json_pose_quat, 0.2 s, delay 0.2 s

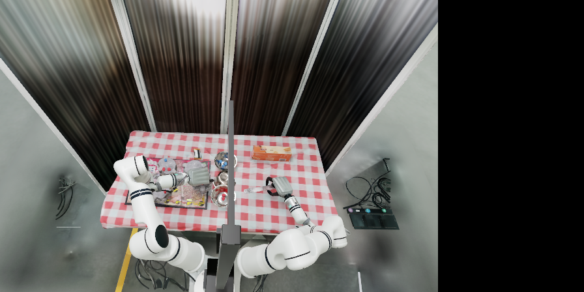R 414 -227 75, 7 74 -67, 89 26 37, 24, tips -22 99 110, -39 120 136, -35 88 77, -47 85 61, -66 89 51. L 392 126 146, 18 3 -98, 20 -98 0, 92, tips 8 77 134, 22 155 141, 29 86 94, 42 85 73, 60 88 60. Camera -195 20 1352, 56 2 -83, 7 -100 2
{"right": {"position": [0.414, -0.227, 0.075], "rotation": [0.187, -0.491, -0.770, -0.362], "gripper": 0.024, "thumb": [-0.022, 0.099, 0.110], "index": [-0.039, 0.120, 0.136], "middle": [-0.035, 0.088, 0.077], "ring": [-0.047, 0.085, 0.061], "little": [-0.066, 0.089, 0.051]}, "left": {"position": [0.392, 0.126, 0.146], "rotation": [0.007, -0.991, -0.100, -0.092], "gripper": 0.092, "thumb": [0.008, 0.077, 0.134], "index": [0.022, 0.155, 0.141], "middle": [0.029, 0.086, 0.094], "ring": [0.042, 0.085, 0.073], "little": [0.060, 0.088, 0.060]}}

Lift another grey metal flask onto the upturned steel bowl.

{"right": {"position": [0.415, -0.227, 0.075], "rotation": [0.186, -0.490, -0.771, -0.362], "gripper": 0.000, "thumb": [-0.022, 0.099, 0.111], "index": [-0.039, 0.119, 0.135]}, "left": {"position": [0.425, 0.071, 0.145], "rotation": [0.009, -0.993, -0.072, -0.095], "gripper": 0.067, "index": [0.022, 0.155, 0.142]}}
